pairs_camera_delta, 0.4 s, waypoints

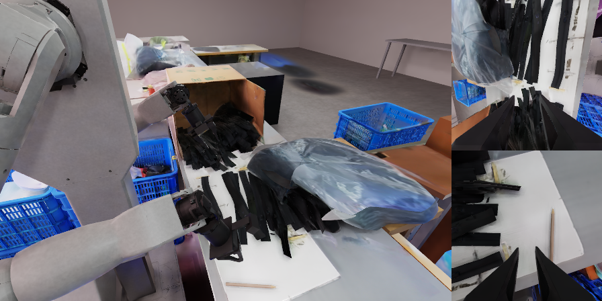R 34 282 628, 53 71 46, 3 53 -85, 29. L -51 -30 864, 51 77 38, -84 55 0, 43. Camera 628, 0 -84 -54

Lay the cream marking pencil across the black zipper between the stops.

R: position x=+24 y=+30 z=-51 rotation rx=+0.2 ry=+3.3 rz=+2.1 grip=+1
